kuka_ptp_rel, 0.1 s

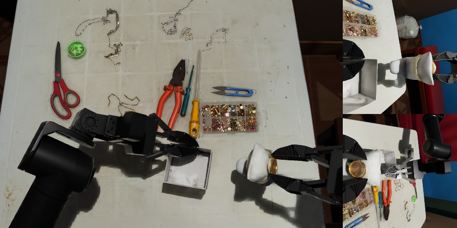R joints 46 -56 -28 -148 -34 25 49, 261 -141 192, 20 84 -50, 97 -23 1, 33. L joints -2 31 -18 -119 -2 16 -77, 314 21 103, -10 -88 -47, -98 16 -9, 2. Camera 155 12 877, 29 7 -95, 2 -100 -6

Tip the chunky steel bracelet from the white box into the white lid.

R: GRIP(0.0)
L: PTP_REL {A1 6.39, A2 1.22, A3 5.93, A4 -0.75, A5 0.72, A6 -7.91, A7 3.21}
L: GRIP(0.0)
